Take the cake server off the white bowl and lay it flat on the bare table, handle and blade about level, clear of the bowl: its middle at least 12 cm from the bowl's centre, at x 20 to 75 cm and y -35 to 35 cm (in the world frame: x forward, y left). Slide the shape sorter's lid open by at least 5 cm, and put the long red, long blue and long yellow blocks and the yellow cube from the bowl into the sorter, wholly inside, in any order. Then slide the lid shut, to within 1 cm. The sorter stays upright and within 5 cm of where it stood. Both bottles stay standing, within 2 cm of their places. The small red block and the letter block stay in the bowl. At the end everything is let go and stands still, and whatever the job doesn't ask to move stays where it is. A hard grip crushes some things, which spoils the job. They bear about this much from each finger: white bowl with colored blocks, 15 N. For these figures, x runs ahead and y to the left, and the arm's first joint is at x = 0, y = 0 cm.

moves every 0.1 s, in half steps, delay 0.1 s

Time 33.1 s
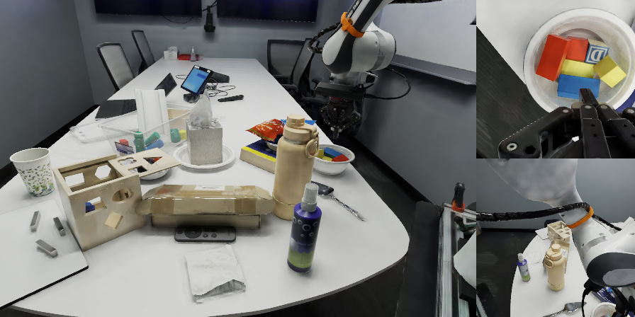C525 R583583467503600503417501556002e603445375

R511530530511514504540
R512538535515520507540
R511536528513520506540
R510532522509518504540
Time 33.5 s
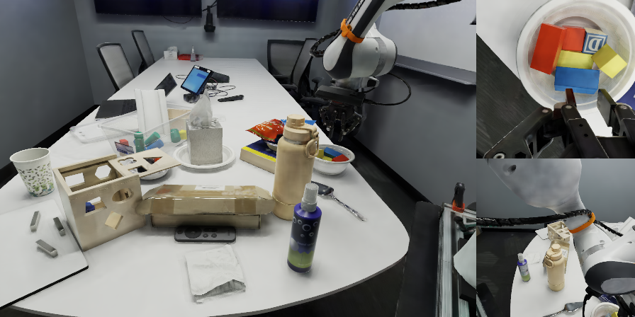C525 R585586471501600508420496559035e602446377

R503522515506514503532
R498512512504510503523
R494506509504506503514
R495504507502506502505
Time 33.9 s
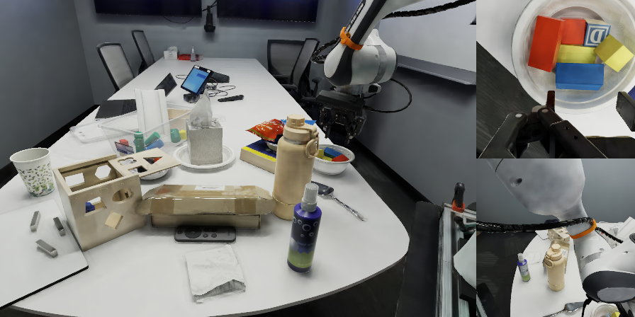C525 R587589472501599511422494563069e601447379

R495504505
R495504505
R495504505
R493504505
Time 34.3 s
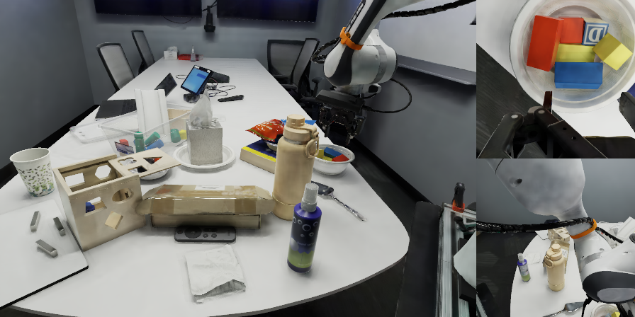C525 R587589473501599511424493564072e601447379

R495504503
R495502503
R497502504
R499500504
